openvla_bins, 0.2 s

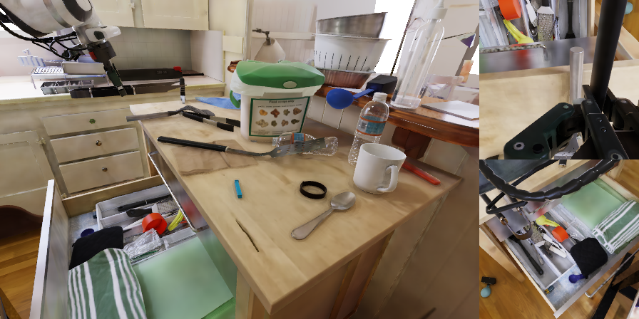R -423 -244 851, 21 79 57, -43 -45 78, 14. Camera 310, 4 -88 -47

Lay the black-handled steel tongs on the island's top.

139 125 146 127 124 126 1
